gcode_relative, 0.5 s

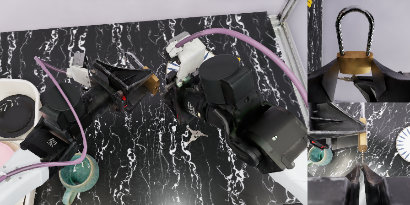R 306 -76 325, 66 55 -51, 57 -81 -13, 6. L 356 -32 310, 68 -72 -12, 8 -8 99, 57. Camera 55 -33 847, 41 -2 -91, -9 -100 -1

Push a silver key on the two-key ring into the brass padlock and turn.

T1 G91 G1 X1.4 Y-2.3 Z-1.2 A0.4 B-1.1 C-0.9 S0.0
T2 G91 G1 X-9.9 Y-10.3 Z0.2 A-0.2 B0.2 C-1.7 S16.0
